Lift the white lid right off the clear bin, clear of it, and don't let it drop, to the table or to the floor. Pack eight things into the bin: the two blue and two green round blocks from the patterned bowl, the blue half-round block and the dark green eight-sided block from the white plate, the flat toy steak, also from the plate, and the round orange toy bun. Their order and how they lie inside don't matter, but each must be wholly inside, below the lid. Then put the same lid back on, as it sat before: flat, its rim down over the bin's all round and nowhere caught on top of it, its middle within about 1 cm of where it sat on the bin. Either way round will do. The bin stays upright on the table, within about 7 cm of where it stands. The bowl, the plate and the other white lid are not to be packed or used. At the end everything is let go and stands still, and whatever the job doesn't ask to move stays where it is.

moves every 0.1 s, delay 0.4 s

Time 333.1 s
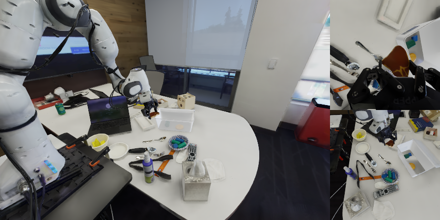C527 R475618457521596519562472573070e406476391

R533501525504519498490
R535502526504521498490
R528501521503517499490
R529502523503518499490
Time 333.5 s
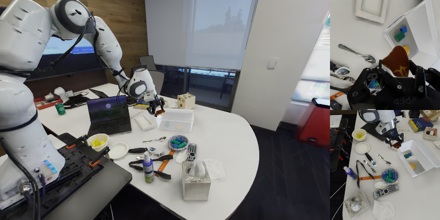C527 R485618464528594519570466562070e405481397

R531503523504520498490
R536504525504520498490
R539506528504518498490
R532507523503513500490
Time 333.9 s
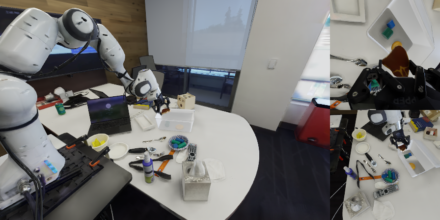C527 R495618471536592517579460546070e404490405

R533511523503513500490
R535514523503514499490e508551514
R537515524503515499490
R534524524504515499490
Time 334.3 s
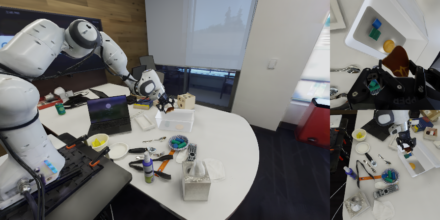C527 R505619478542590514584455530070e403500410

R531533524504515498490
R522530518503512499490
R516536511502508500490
R511540505502504502490
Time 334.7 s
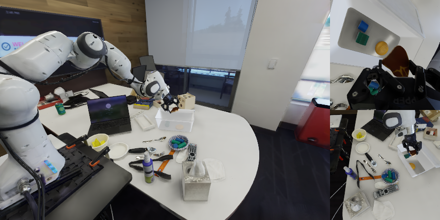C527 R514622482545588511586453520070e405511413

R509542500502503502490
R508541497502503503490
R507532498502503503490
R506526499503502503490
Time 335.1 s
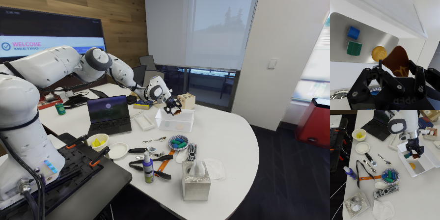C527 R519632487549587508586450511070e407526415

R506520500503502503490
R506516500503502503490
R505513500503503503490
R505511500503503503490
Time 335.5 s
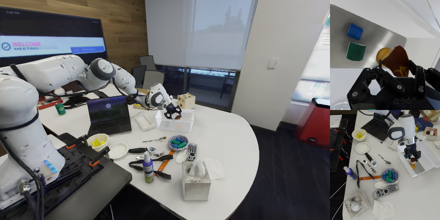C527 R519644486549587507586450511070e409537414

R505510500503503503490
R505507499502503503490
R505506498502503503490
R505506498502503503490
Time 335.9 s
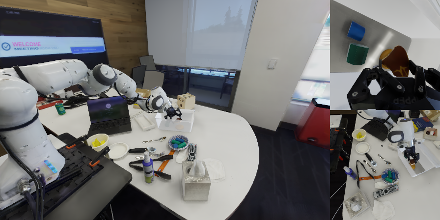C527 R520650486549587508586450511070e411542412

R505505497502503503490
R505503497502503503490e511502492
R505501497501503503490e511500493
R505499497501502503515
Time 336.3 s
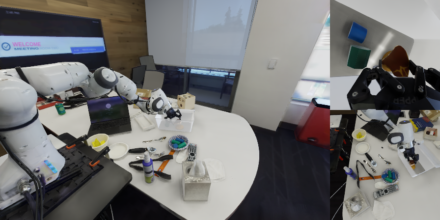C527 R520653486549587508586450510070e412546411

R506497498502502503515
R505497498502502503515
R504497498502502503510
R503497497501502503500
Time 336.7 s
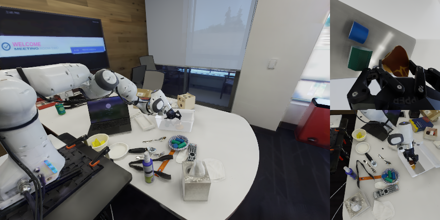C527 R520655486550586508586450510070e413547410

R502497497
R499498498
R498498499
R497498500
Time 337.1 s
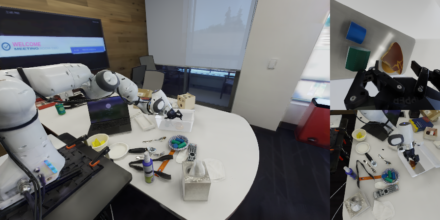C527 R521655486549587509587451508085e414547409

R498499499
R499500499
R499501498
R499501498
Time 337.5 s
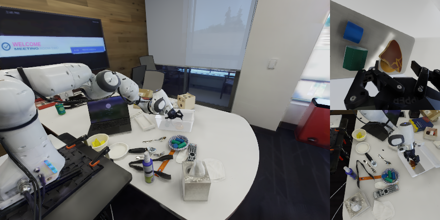C527 R521654486547588509587452507085e415547408

hold
hold
hold
hold
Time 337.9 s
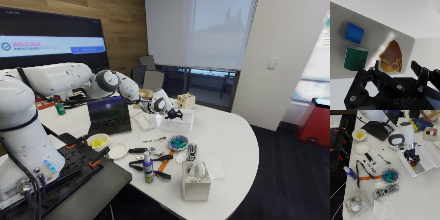C527 R521654486547588509588452507085e415547408

hold
hold
hold
hold
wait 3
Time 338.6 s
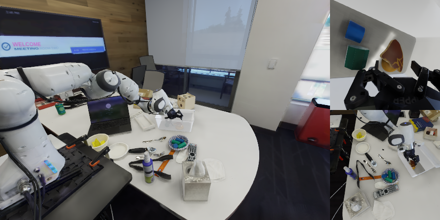C527 R521655485547588508588453508085e415547409

hold
hold
R501487501
R501473501
